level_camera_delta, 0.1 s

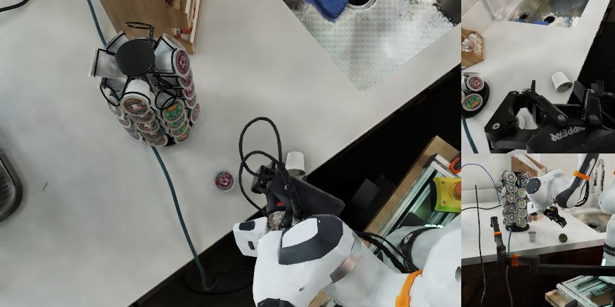R 118 915 164, 13 67 73, 87 28 -41, 72. Camera 1029, 0 98 22, 100 0 0

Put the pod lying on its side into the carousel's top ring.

R517515497499479484499
